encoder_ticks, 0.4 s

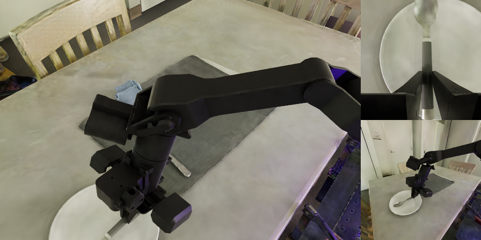R joints 35 145 129 -55 -18 -52, 428 366 63, 6 43 -90, 100 -1 6, 10. Camera 187 510 569, 46 -54 -71, -76 -65 0
2447,3700,3513,1419,1840,1452,10

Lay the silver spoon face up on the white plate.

2448,3715,3522,1425,1839,1450,0
